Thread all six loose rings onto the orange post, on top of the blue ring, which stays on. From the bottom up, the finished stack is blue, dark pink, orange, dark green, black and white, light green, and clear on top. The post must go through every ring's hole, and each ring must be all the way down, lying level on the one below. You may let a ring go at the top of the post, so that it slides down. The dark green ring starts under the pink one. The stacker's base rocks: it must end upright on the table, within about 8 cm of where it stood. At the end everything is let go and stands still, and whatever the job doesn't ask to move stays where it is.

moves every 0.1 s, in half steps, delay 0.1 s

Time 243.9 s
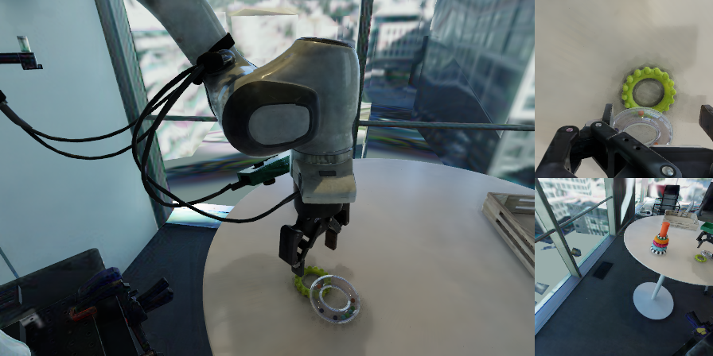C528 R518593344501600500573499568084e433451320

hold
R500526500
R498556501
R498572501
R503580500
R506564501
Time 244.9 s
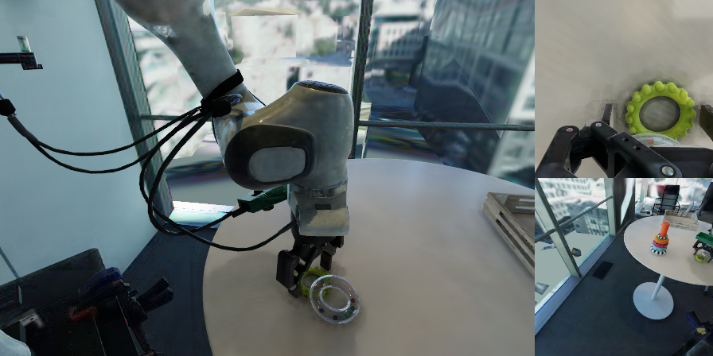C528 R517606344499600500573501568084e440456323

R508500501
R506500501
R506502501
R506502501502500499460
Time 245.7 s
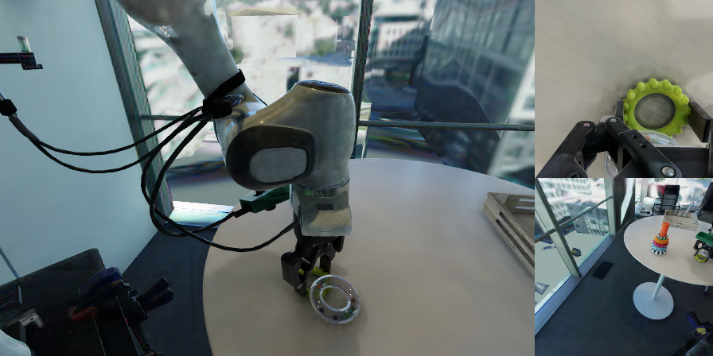C528 R518605344500600501573499568064e440456323

R500502500500500500460
R500502500500500500460
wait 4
R494500509
R488498518
R479490530
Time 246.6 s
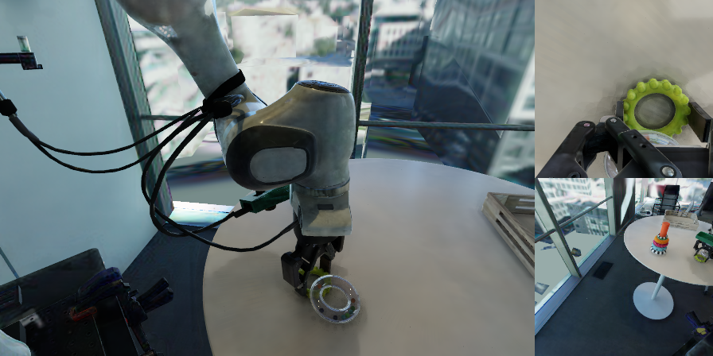C528 R518605344500600501573499568064e440456323

R473482539
R469456539
R470432536
R477392536
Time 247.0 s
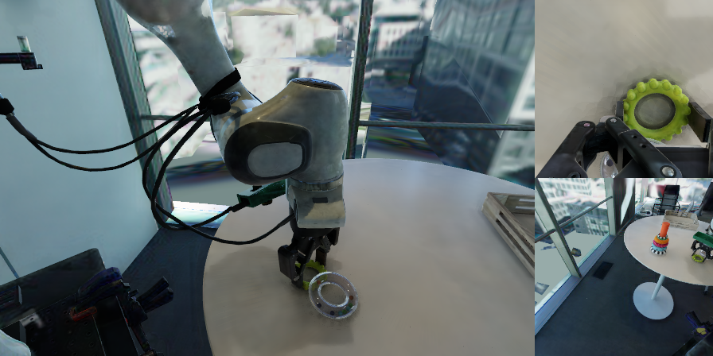C528 R517605349501600502572498569064e439456324

R482362537
R493348552
R501348563496504501490
R506360574494504502490
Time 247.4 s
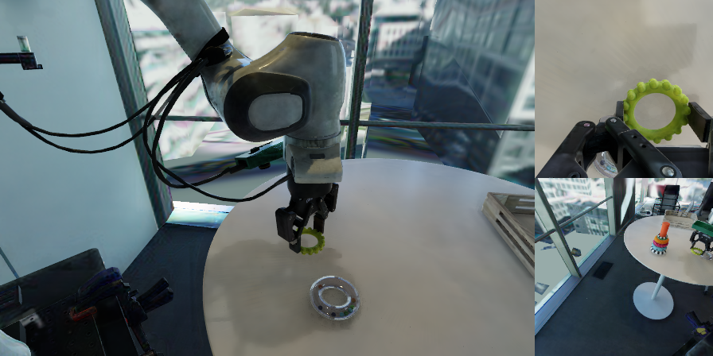C528 R517589358501600504572497569064e431451322

R510372579493504500490
R513382584493504500490
R516386584491504501490
R518386583491504501490
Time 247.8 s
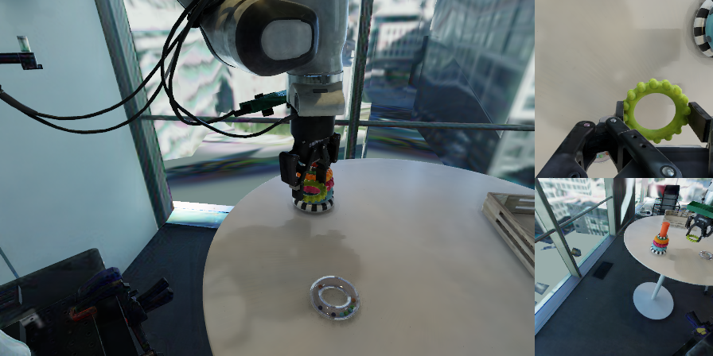C528 R519571372501600505572496569064e426448322

R520384584491504501490
R527392589490504500490
R530400594490504500490
R532432593490504500490
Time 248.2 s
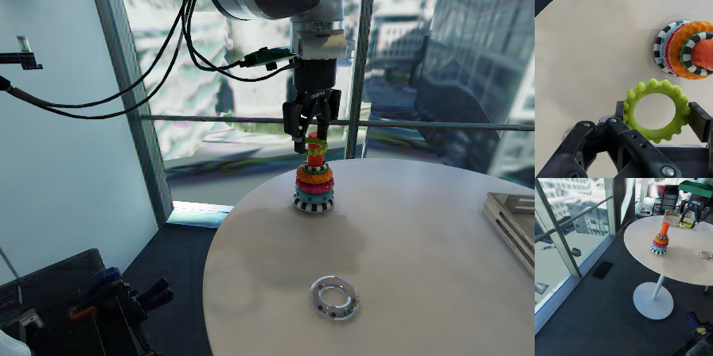C528 R521554388500600505572496570064e425449325

R534460589490506500490
R533482577487506499490
R528494553487506499490
R523510535489506498490
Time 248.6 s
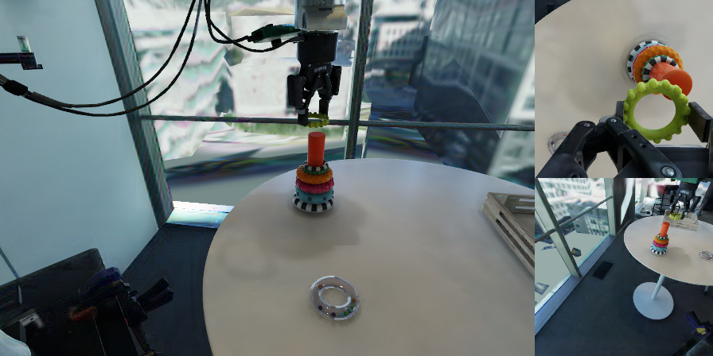C528 R525547402500600505572496570064e430453330

R518520519489506498490
R514522510489506498490
R512520506490506497490
R509514506490504497490
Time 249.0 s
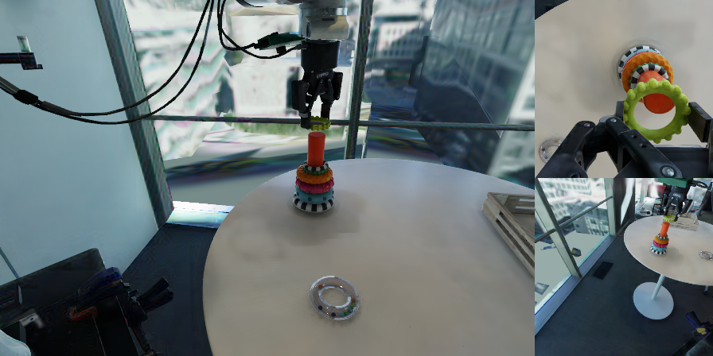C528 R527551407499600504572498570064e434457335

R509510506492504496490
R509506506492504496490
R511506505494506495490
R511506505494506495490
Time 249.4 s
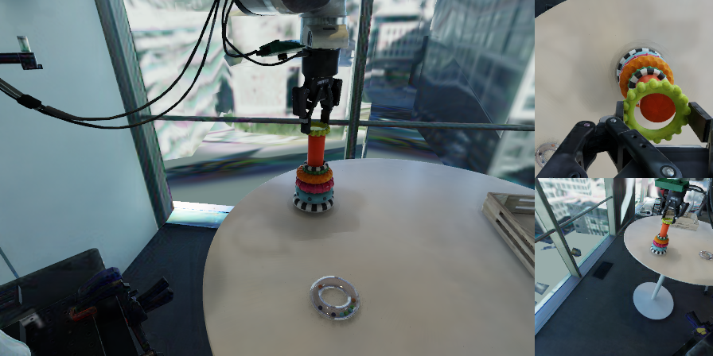C528 R527555409498600504572499570064e435459336

R510504503494506495490
R507500503494504495490
R506494501494504495490
R506490498494504495490
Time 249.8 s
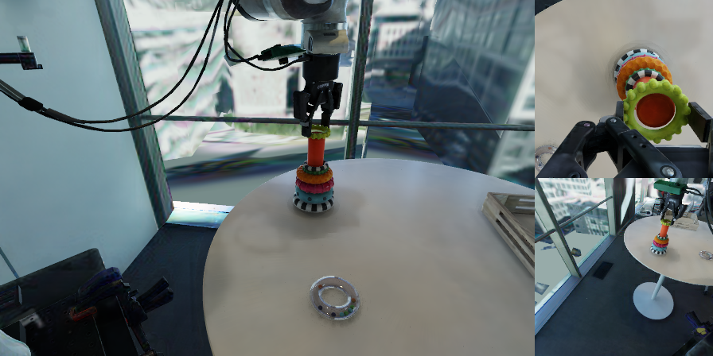C528 R527557410498600504572499570064e436460337

R505490497494506495490
R507490495494506495490
R504490495494506495490
R504492495494504495490
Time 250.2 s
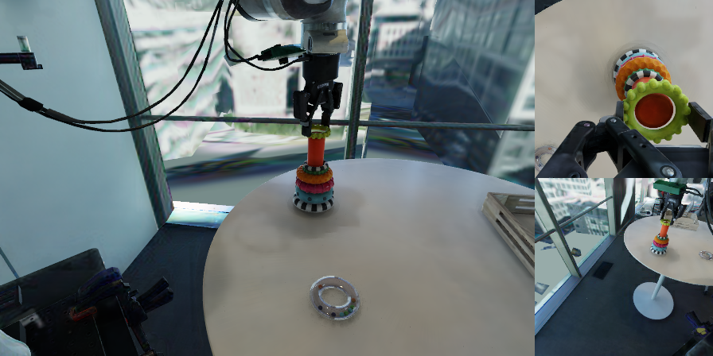C528 R528557410499600503572499569064e436460337

R502494496495502496490
R501496494
R500496493
R500498493
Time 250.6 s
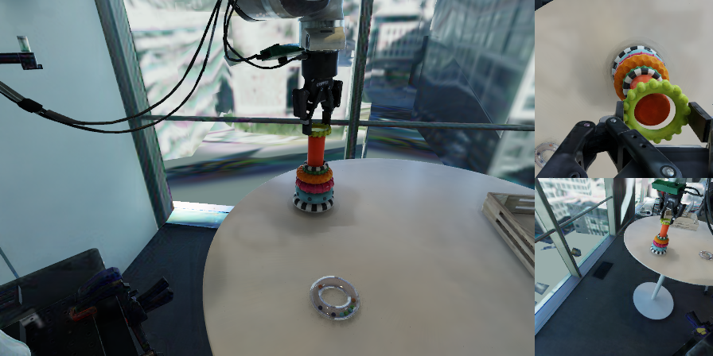C528 R528556410501600501573498568064e436460338

R498498494
R498498497
R496498498
R496498498
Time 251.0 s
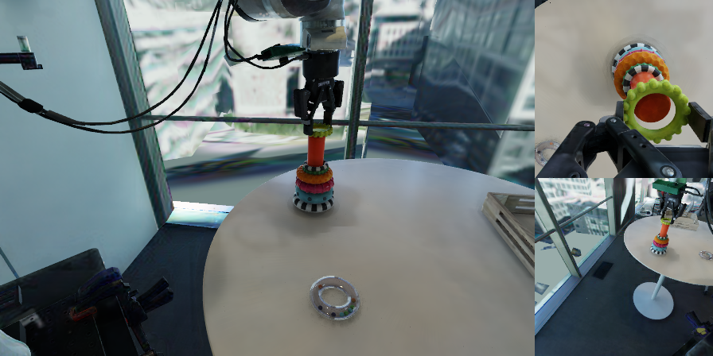C528 R529556410501600501573498568064e436460338

R496498498
R497498500
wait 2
R500508500
R498518501
R500526500
R500536500
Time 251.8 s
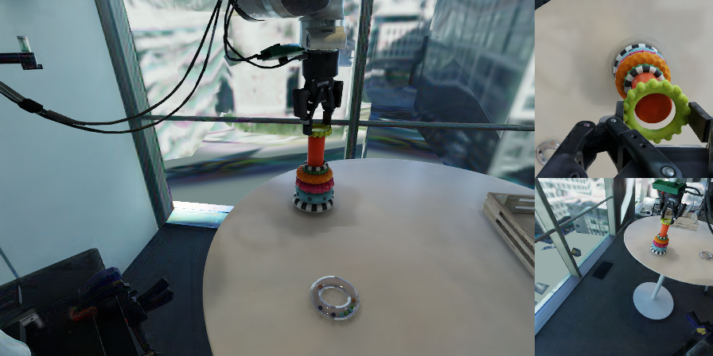C528 R528556409501600501573499568064e436460338

R501544502
R502546503
R503542505
R503538505
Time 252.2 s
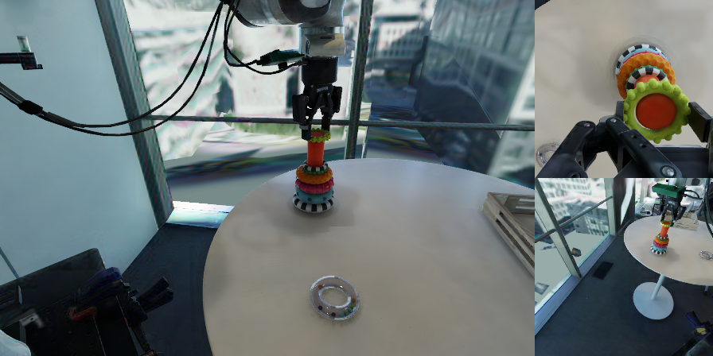C528 R527559409500600500573500568064e436460338

R506528505502500499514
R506520505503500498514
R506516505503500498514
R506514505503500498508
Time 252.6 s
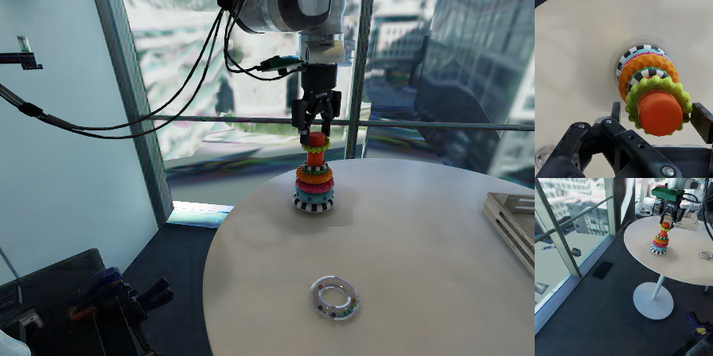C528 R527562409499600499573501568075e437461339

R506514505
R506514505
R505514504
R502510503
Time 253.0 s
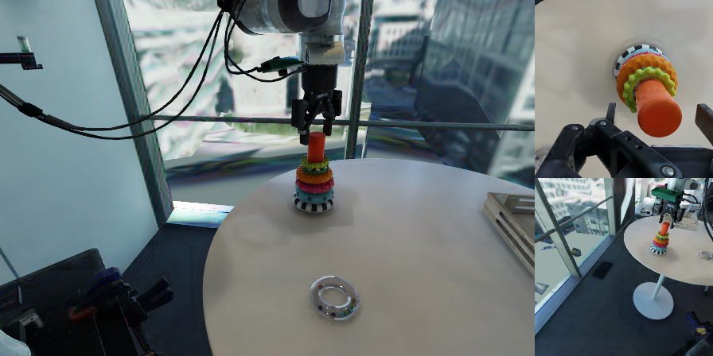C528 R528562409500600500573500568078e437461339

R501506502
hold
hold
R498468501
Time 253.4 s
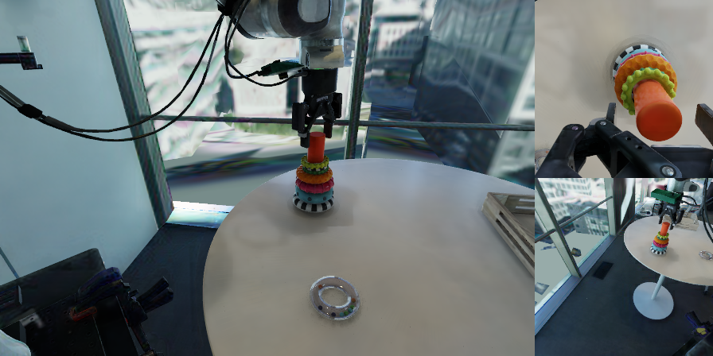C528 R528564409501600500573499568078e437461339

R498438501
R500404486
R496380471
R496402439
R496434415
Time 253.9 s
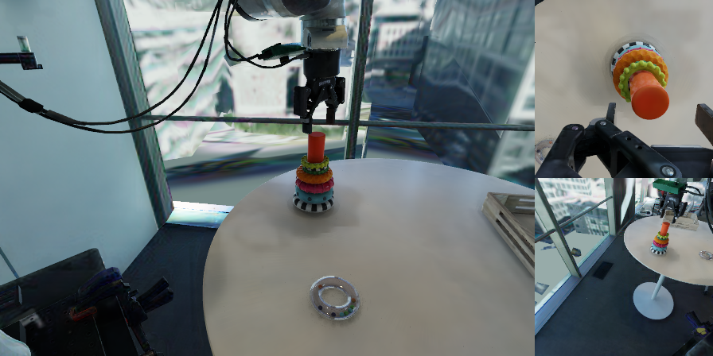C528 R529553408502600501574498568078e435459337

R493468397
R487490416
R482510420498498504465
R483522424500498503465
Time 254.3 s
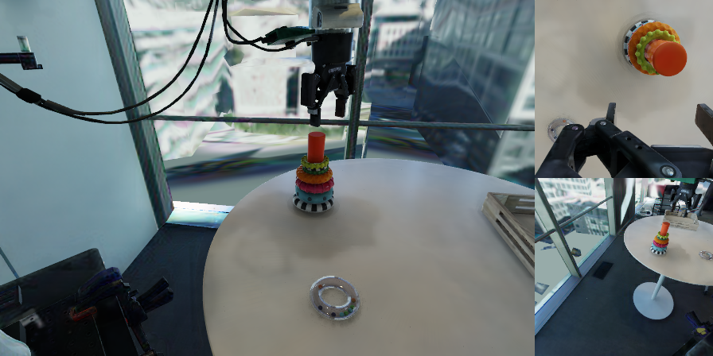C528 R531548396501600501574499567077e433455331

R485532417501498502469
R487526430501498502478
R487530430501498502488
R487534430
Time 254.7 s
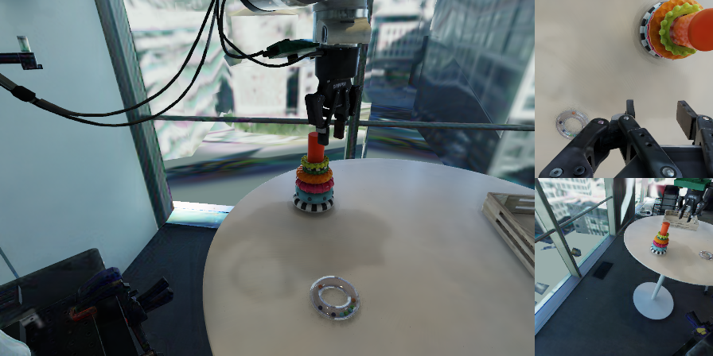C528 R531553385500600500574500567044e431453328

R487542426
R487534440
R486536439
R487536438
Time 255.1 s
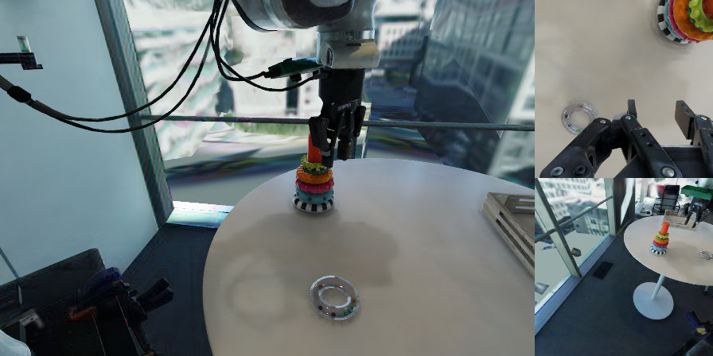C528 R532560375500600499574500568043e431452326

R487542430
R488532442
R488534442
R490536441
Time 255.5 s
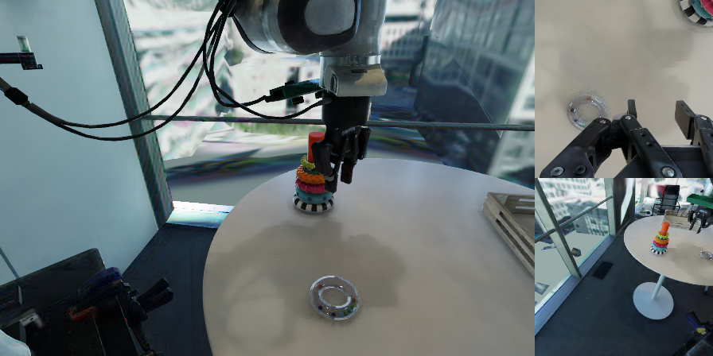C528 R532568366500600499574501568043e432452324

R490542434
R491532445
R492536444
R494540443
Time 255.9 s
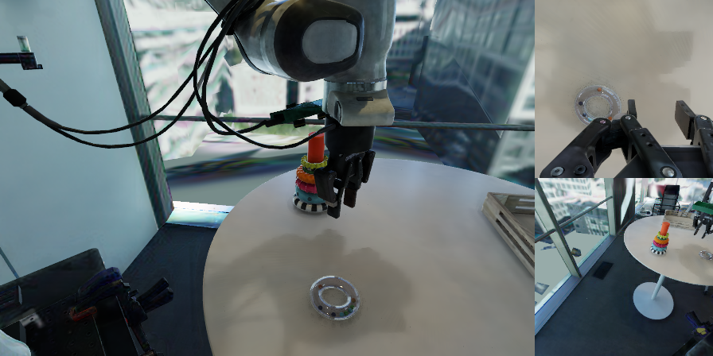C528 R532575356500600499574501568043e433452322

R496546439
R497542451
R499540454
R499534464
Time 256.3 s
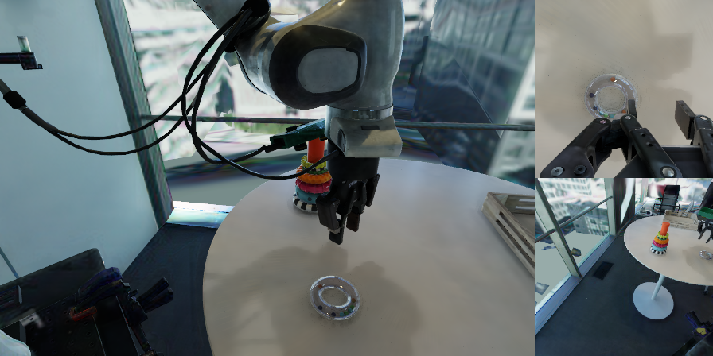C528 R531581347500600499574500568043e434452320

R501530470
R501526474
R502520479
R502516482
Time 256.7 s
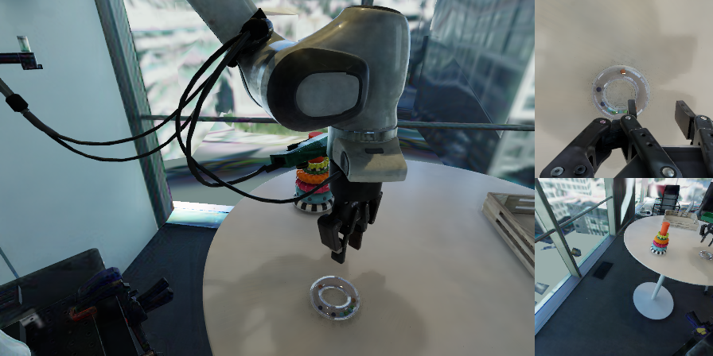C528 R531586341500600499573500568043e436453320

R501514484
R501512487
R501512487
R501512487
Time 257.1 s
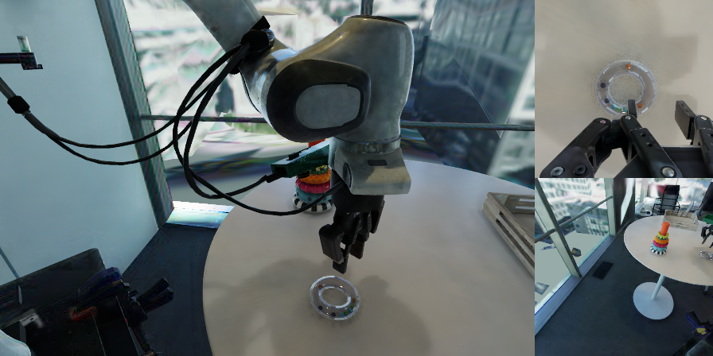C528 R531588339500600499573500568043e437453319

R501510492
R501506494
hold
hold
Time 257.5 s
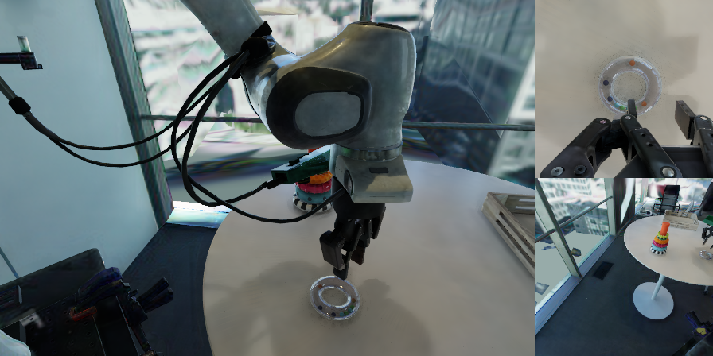C528 R531590337500600499573500568043e438454319

hold
hold
hold
hold
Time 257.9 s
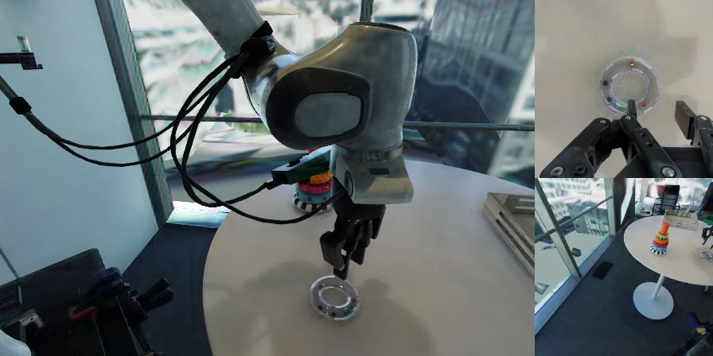C528 R531590337500600500573500568043e438454319

hold
hold
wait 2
R503528510
R503556518
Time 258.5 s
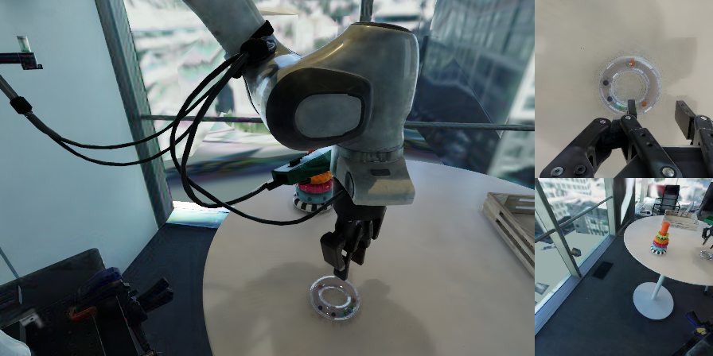C528 R531590337500600501573500568043e438454319

R503572518
R502580513
R503560508
R506538505
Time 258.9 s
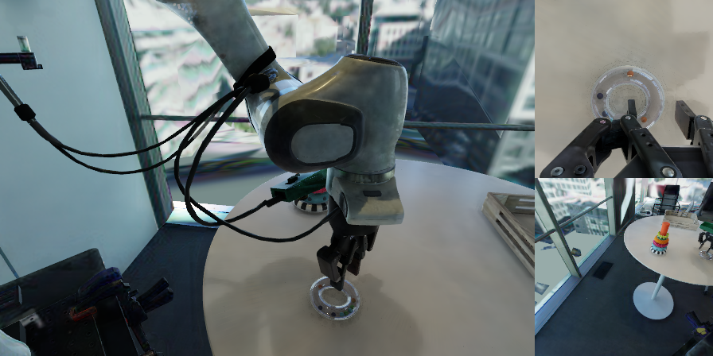C528 R531599339500600501573500568043e442457321

R511516505
R511502505
R509496506
R509496506
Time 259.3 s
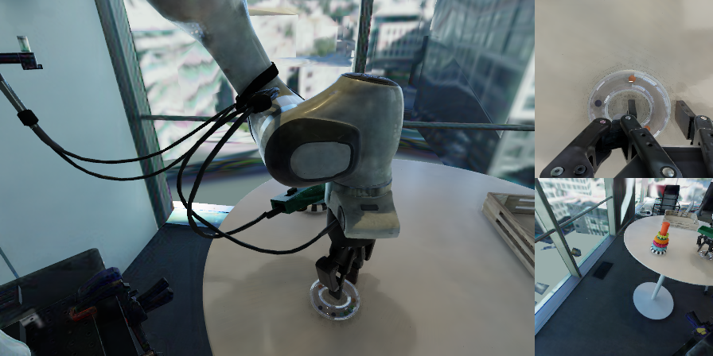C528 R531603339500600500573500568043e445459322

R506498505
R506498505
R503498505500500500460
R502500503500500500460
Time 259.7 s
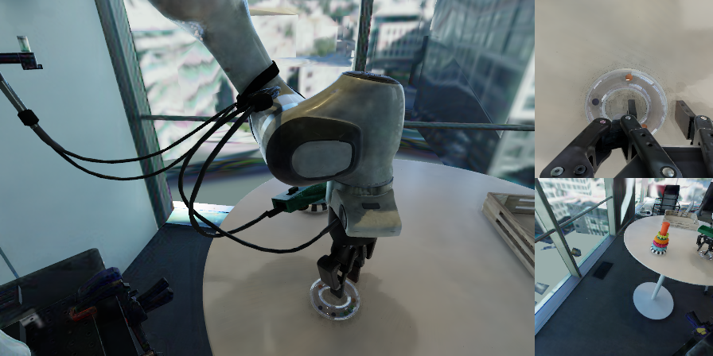C528 R531602339501600500573499568041e445459322

R501502502500500500461
R500502500500500500471
R499502498500500500478
R499502498500500500478
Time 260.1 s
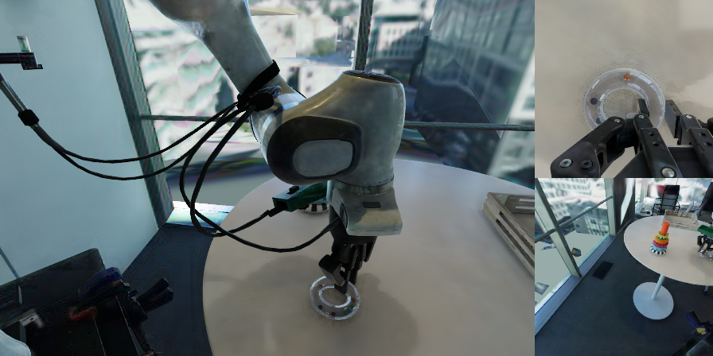C528 R532602339501600501573499568022e445459322

R499502498500500500478
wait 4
R498478501
R500454503
R499410523
R498368538
R496346570
R491342590
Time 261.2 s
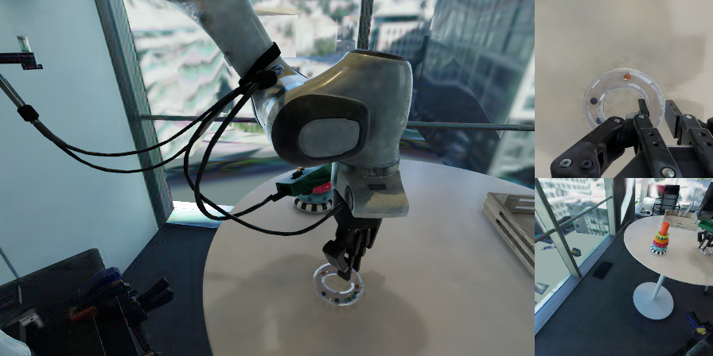C528 R533594343501600502573498569022e442457322

R488356607
R487374613494502502490
R491386615493504500490
R496392611493504500490
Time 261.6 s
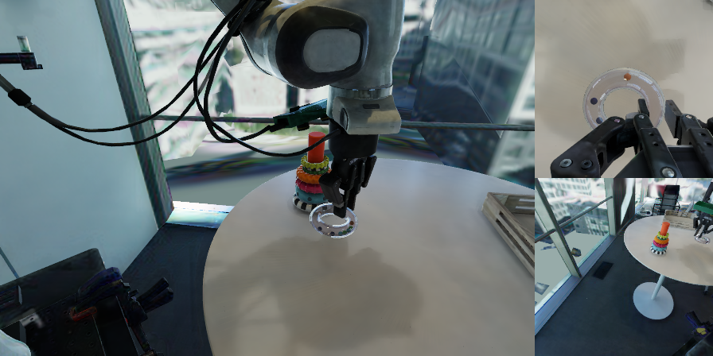C528 R533574360500600504572497569022e434452322

R500392610493504500490
R502392609492504499490
R506392611492504499490
R510396613492504499490
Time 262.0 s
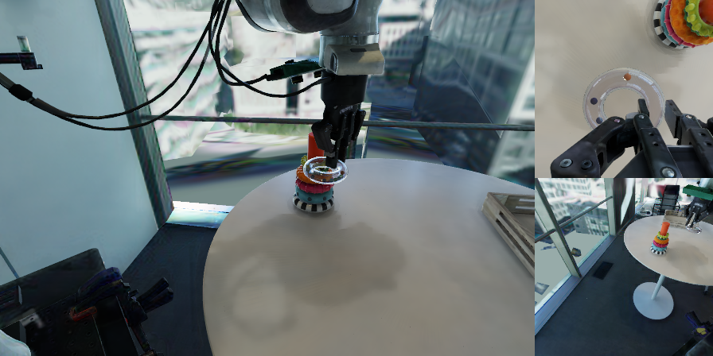C528 R532558379500600505572497569022e432452326

R511420605492504499490
R514444596490504497490
R516464584489506498490
R517478562489506498490
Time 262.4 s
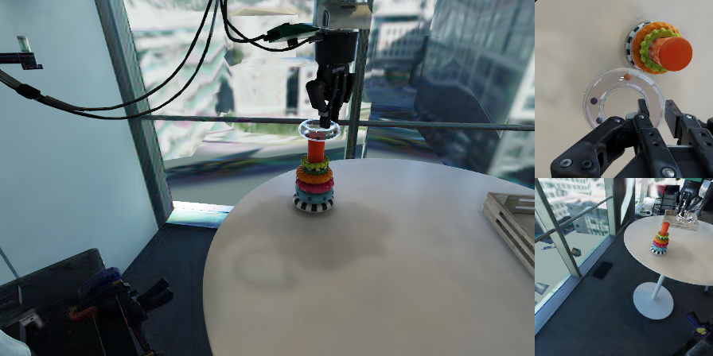C528 R531546396500600505572497570022e433454330

R518486556490506497490
R516490547490506497490
R513492542490506497490
R510492537490504497490
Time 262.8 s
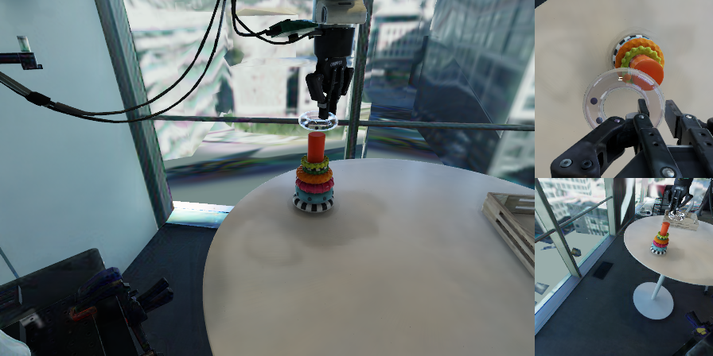C528 R533545406499600504572498569022e436458335

R508492531492504496490
R509490526492504496490
R507490520492506496490
R504488517490506497490
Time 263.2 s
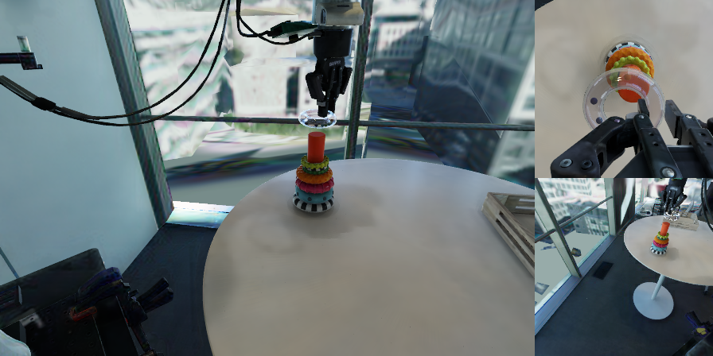C528 R533546411499600504572498570022e438462338

R504490517490506497490
R504490517492504496490
R504490512492504496490
R503490505492504496490
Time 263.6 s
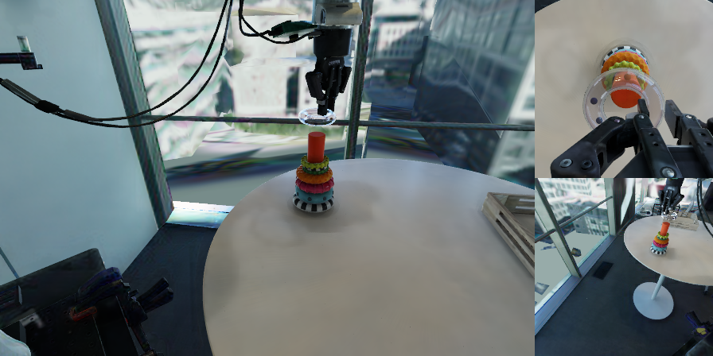C528 R533546414499600504572498570022e439463340

R503488500492506496490
R503488498492506496490
R500488497492506496490
R500488497490504497490
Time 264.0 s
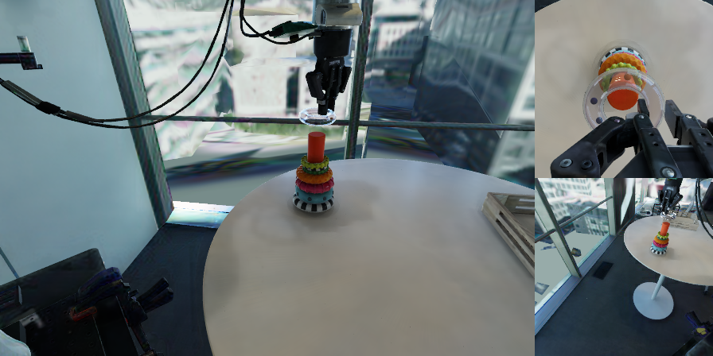C528 R534546415499600504572498569022e440464340

R500490497493504497490
R502494499496502498490
hold
R502500496
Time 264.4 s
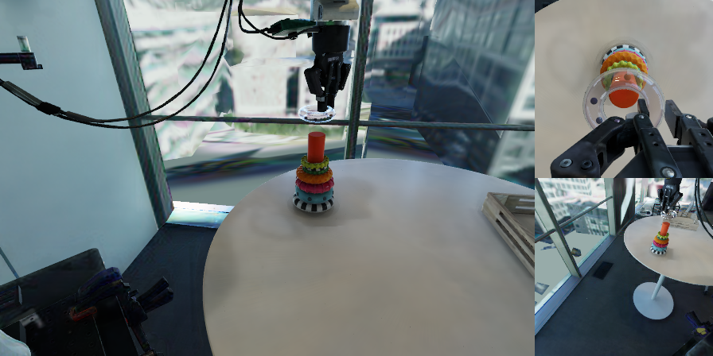C528 R534544415500600501573499568022e440464341

R502502496
hold
hold
hold
